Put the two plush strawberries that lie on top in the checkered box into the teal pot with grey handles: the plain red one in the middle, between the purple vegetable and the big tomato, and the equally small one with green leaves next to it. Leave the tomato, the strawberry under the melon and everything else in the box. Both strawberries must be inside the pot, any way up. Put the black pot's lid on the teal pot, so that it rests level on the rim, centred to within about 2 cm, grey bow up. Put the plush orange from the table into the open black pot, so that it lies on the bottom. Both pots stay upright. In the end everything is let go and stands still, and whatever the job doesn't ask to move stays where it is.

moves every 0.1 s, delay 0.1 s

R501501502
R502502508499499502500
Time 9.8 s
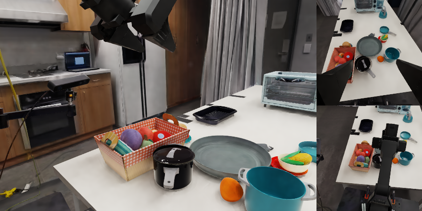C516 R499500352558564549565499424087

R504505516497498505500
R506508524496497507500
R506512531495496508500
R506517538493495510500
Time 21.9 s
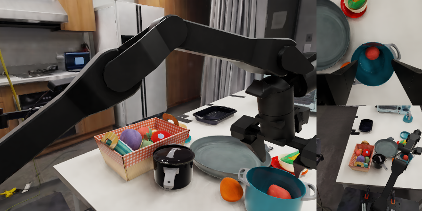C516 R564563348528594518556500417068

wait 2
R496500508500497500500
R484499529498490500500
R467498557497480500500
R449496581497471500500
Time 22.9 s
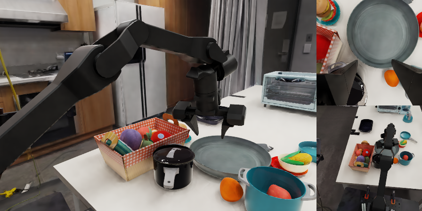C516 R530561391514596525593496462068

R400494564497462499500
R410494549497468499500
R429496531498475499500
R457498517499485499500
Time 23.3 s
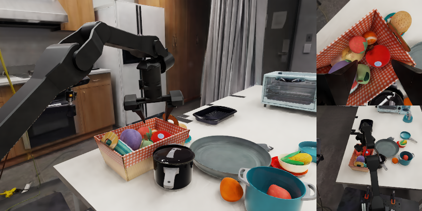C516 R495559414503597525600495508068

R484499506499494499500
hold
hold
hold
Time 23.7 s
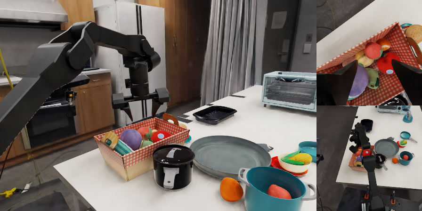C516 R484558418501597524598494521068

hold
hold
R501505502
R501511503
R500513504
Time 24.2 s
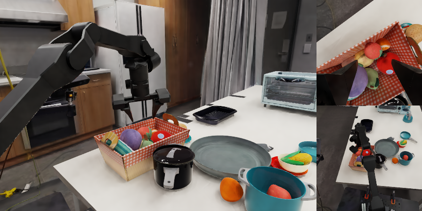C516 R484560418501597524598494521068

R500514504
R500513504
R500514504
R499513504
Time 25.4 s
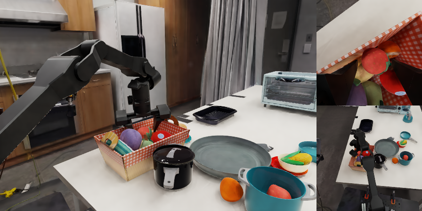C516 R484574422501597524598494521068

R500500500500500500495
R500500500500500500490
R500499500500500500490
R500499500501500500490
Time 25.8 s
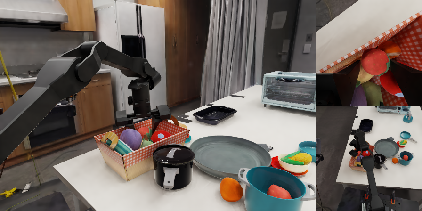C516 R484574422501597524598494521053

R500500500500500500490
R500497500500500500495
R500494500500500500490
R499491500500500500490
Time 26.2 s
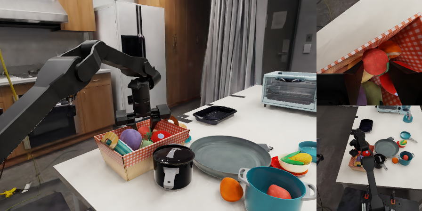C516 R484574422501597524598494521042

R500487500501500500490
R501485500502500499490
R501485500502500499495
R501486499501500499495
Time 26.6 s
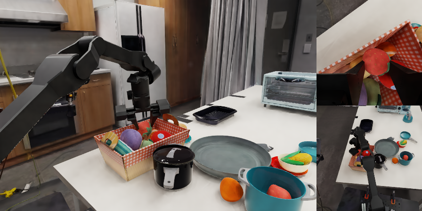C516 R484569422501597525598493521038

R502486498501500499495
R502486498502500499505
R503485498
R503487497502500500500
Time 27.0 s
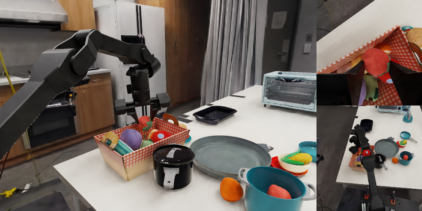C516 R485563422502596527598492520038

R503486498
R503486497502500499500
R503487497
R504487497501500499500
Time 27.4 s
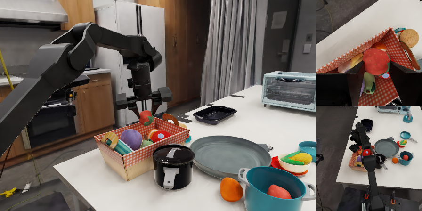C516 R486558421503595530598491520039

R505487496502500499500
R504491497
R501497499
hold
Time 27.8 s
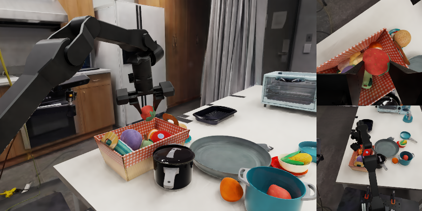C516 R488554420504595531597489520039

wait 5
R508500497500502500500
R528502487500510501500
R556503472500521501500
R580506453499531502500
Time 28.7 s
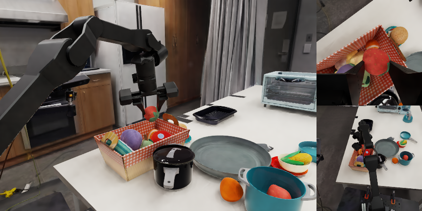C516 R495554417506595531599490512039

R593508437500538502500
R597508422501542502500
R593507410501544502500
R583508403501543502500
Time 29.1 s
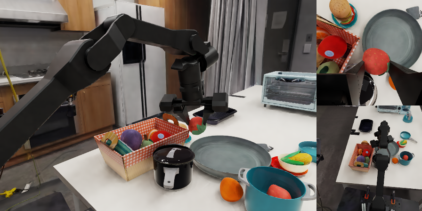C516 R531557391519595525591492460039

R570507403502540501500
R554506412502534501500
R537505430501526501500
R521502457501516500500
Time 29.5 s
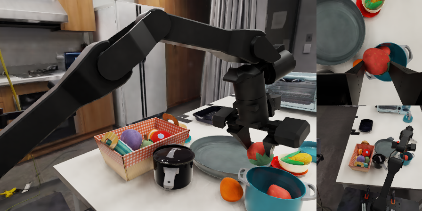C516 R558560354528595513559494419039

R507502484500507500500
R501501498
hold
hold
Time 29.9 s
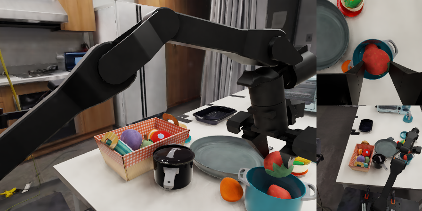C516 R562560348529595511551495414039

hold
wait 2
R499504499500500501500
R499510499500500502500
R499513499499500503500
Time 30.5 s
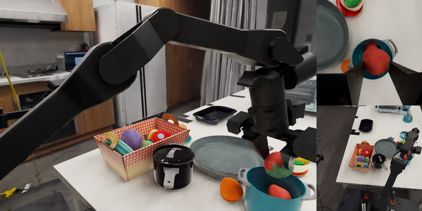C516 R562560347529595511551495414039

R499513499
R499512499499500502500
R499513499499500503500
R499513500
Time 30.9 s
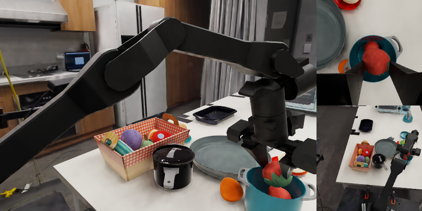C516 R561566347525596509551495414039

R499513499499500502500
R499512499499500502500
R499512499
R499513499499500502500
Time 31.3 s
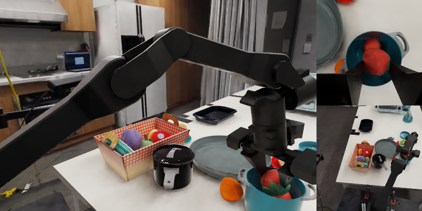C516 R561571346522597508551496414039

R499513500
R500511500500500502500
R500510499
R500507500
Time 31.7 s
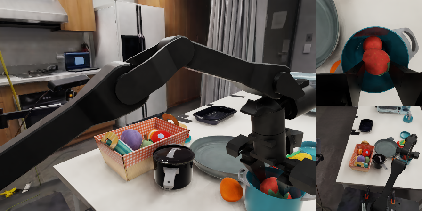C516 R560576346520598507551496414039

R499505501
R500502501500500501516
R499501501499500501516
R500500500499500500510
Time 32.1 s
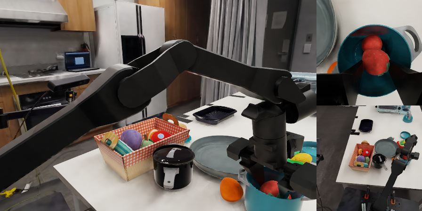C516 R561577346520598507551496414051

hold
R500498500
R500496501501500499500
R501491501
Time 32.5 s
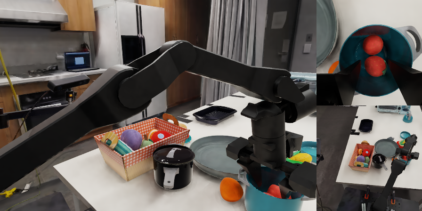C516 R560577346520598507551496414055

R502488501501500498500
R502486501
R501487500500500498500
R502487501501497498500
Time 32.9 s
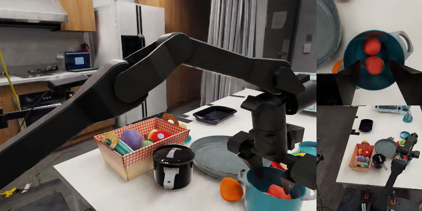C516 R561573346522597508551496414055

R502487500501495498500
R501487501500492497495
R501486502500489497495
R501486501500488497493
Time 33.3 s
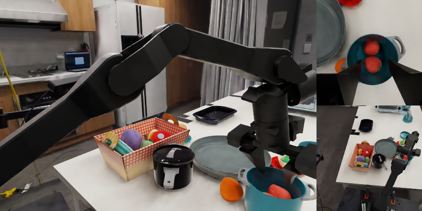C516 R562568346524596511557495418050

R500487501500488497500
R500493500500493499500
R500498500
hold
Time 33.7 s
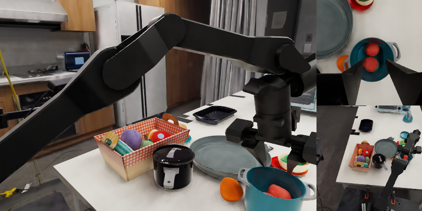C516 R562563347525596515567494426045

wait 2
R498499502
R492498509500498500500
R484496518501495500500
R475494526501493500500
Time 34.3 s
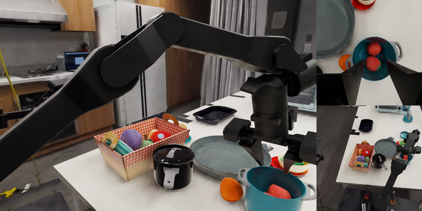C516 R560563349525596516568494427045

R467493530501491500500
R459493532502490500500
R453495533502490501500
R449496530502489501500
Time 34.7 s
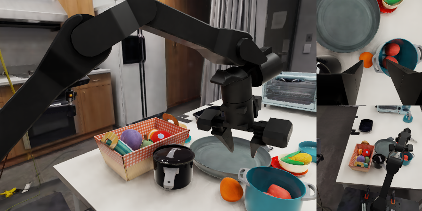C516 R548560359523595520576496435045

R446497526502489501500
R445498522502489501500
R447499517502490501500
R452500513502491501500
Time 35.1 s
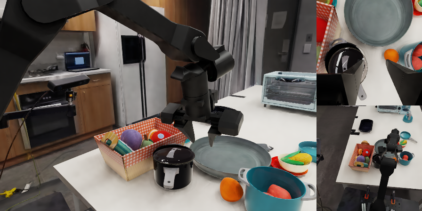C516 R526559370518595526585498447045

R459501508502493500500
R470502504501495500500
R482501502501497500500
R493500501
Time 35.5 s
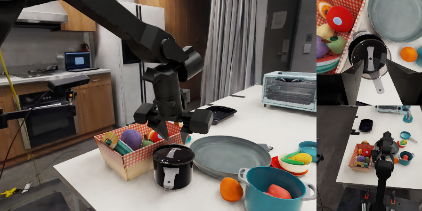C516 R509559374514594530590500457045

hold
hold
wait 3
R500506501500500500495
R501511502500501500495
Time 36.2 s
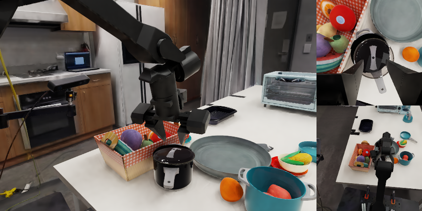C516 R508559374514594531590500457043

R501514503500501500490
R501514504499501500493
R501509502
R500506502
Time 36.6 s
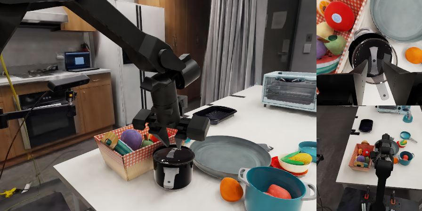C516 R508564375514594530590500456031

R500506502
R501507502
R501505501
R500502501500500500495
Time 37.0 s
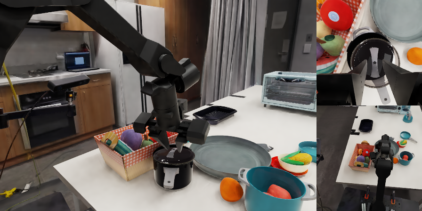C516 R509566376515594530590500456031

R500501500500500500495
R500500500500500500490
R499500500500500500490
R500500500500500500490
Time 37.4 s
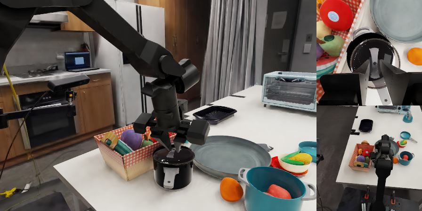C516 R509566376515594530590500456017

R500500500500499500493
R500497500500500500495
R500494501500500500495
R501491500500500500495
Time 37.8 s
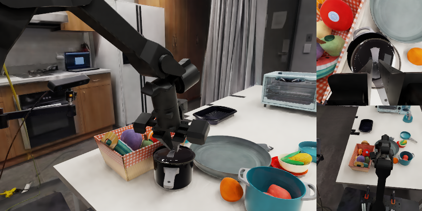C516 R509566376514594530590500456009

R502488499500500500495
R502487499500500500505
R503488498
R503489498
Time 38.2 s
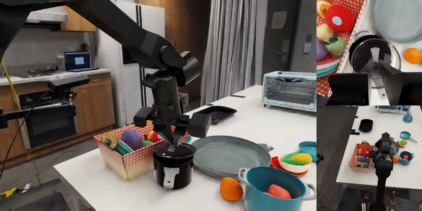C516 R509562376514594530590500456009

R504488498
R503493498
R501497499
hold
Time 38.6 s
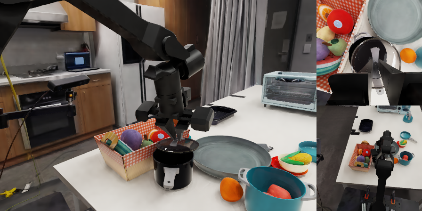C516 R511558375514594530590500456009

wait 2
R508500499501501500500
R527498494504504500500
R552497485506507500500
R572497474508510500500
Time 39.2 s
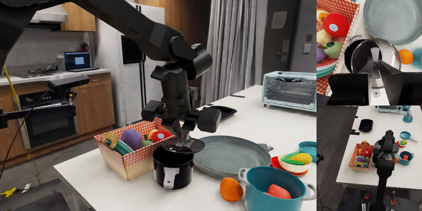C516 R514557374515594531589502454009

R582497463510512499500
R581498452510512498500
R573499447509511497500
R556501452507509497500
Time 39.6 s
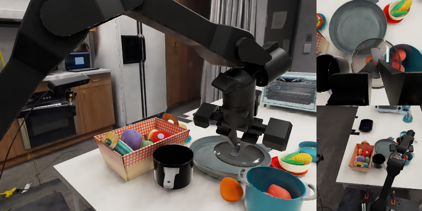C516 R546557361522589540580507441009

R533501469504506499500
R513501488
R502500498
hold
